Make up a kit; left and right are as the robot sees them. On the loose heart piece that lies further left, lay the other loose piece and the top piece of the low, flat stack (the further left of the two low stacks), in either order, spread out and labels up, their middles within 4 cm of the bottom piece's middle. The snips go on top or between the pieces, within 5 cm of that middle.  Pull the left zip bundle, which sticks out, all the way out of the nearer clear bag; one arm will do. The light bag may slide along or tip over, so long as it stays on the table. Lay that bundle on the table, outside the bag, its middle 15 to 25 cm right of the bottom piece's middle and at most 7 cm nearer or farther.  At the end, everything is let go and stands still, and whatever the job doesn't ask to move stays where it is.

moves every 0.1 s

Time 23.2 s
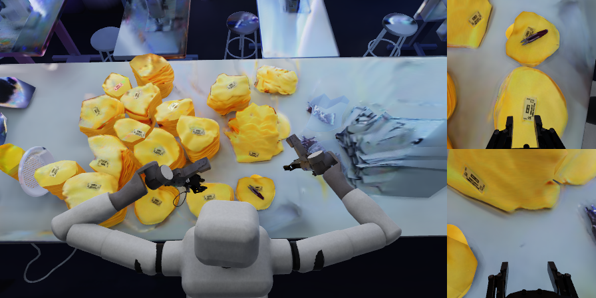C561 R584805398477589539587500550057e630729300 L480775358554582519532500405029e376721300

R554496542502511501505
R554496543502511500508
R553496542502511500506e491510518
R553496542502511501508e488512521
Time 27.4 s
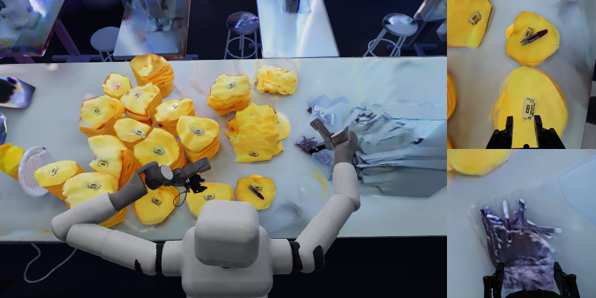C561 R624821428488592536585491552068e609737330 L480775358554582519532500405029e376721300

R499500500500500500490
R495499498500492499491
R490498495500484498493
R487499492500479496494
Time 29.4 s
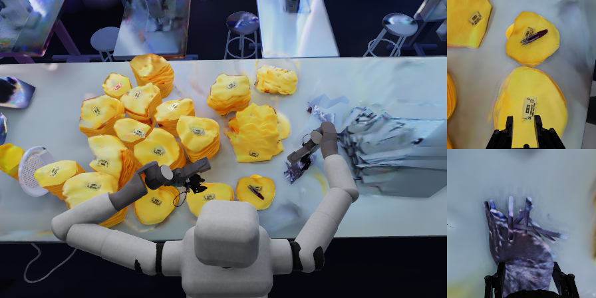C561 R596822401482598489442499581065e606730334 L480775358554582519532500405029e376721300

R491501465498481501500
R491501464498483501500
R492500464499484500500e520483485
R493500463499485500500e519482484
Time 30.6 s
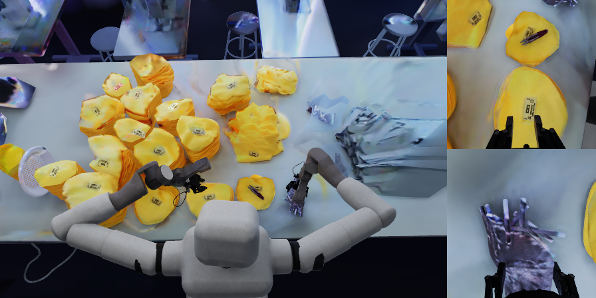C561 R588822361491598480409500542065e626722311 L480775358554582519532500405029e376721300

R498501475500494500500e507494487
R498500485499497501500e503494494
R500500493
hold
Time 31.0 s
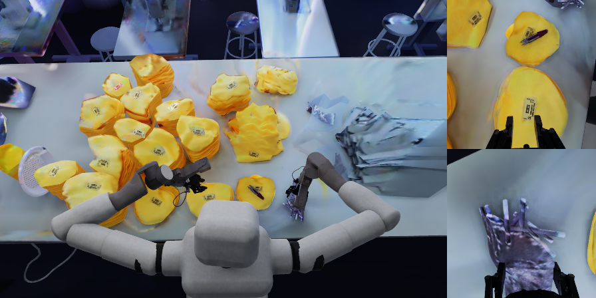C561 R587822356491597479408500538065e627721308 L480775358554582519532500405029e376721300

hold
hold
R500500499500500500506
R500499499500500500506
R500486500
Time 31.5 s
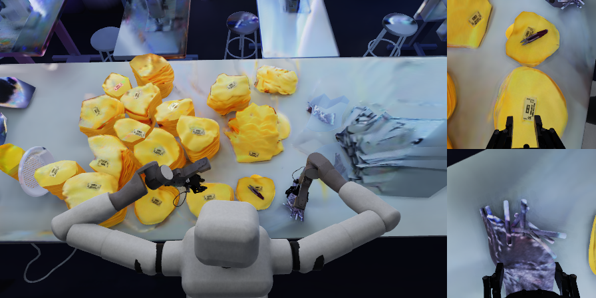C561 R587821355491597479408500539070e627720308 L480775358554582519532500405029e376721300

R499473501
R499463506501504500500
R498459510502508500500
R498456515502514500500
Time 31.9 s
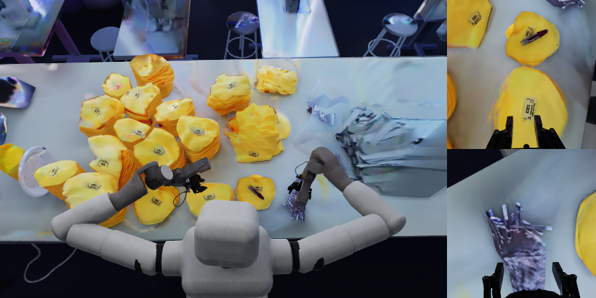C561 R587808356490597478411501547070e629717304 L480775358554582519532500405029e376721300

R498454516502517500500e500474495
R500470512502510500500
R502486509503502499500
R500497503
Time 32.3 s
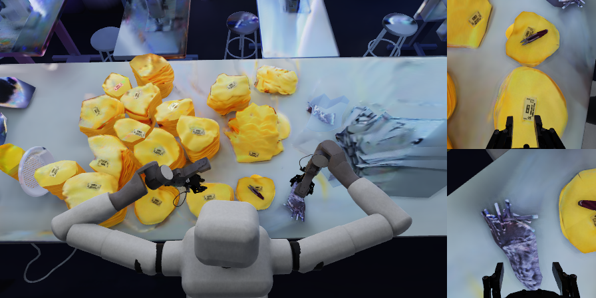C561 R587798359487597481418500557070e629711303 L480775358554582519532500405029e376721300

hold
hold
hold
hold
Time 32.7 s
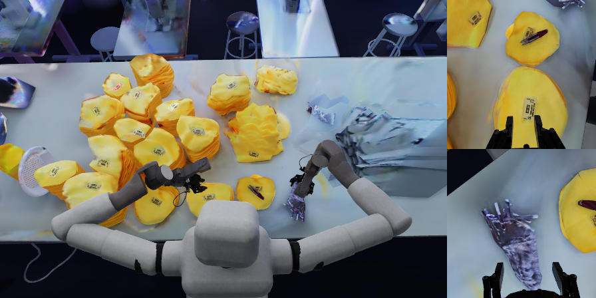C561 R587798360487597481418500557070e629711303 L480775358554582519532500405029e376721300

hold
hold
hold
hold
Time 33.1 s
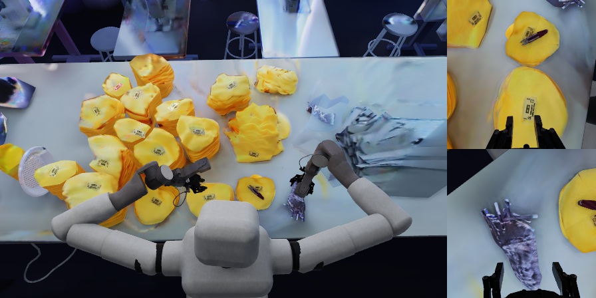C561 R587798360487597481417500557070e629711303 L480775358554582519532500405029e376721300

hold
hold
hold
hold
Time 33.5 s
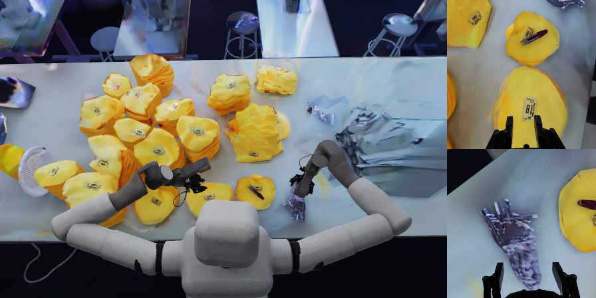C561 R587798360487597482417500557070e629711303 L480775358554582519532500405029e376721300

done
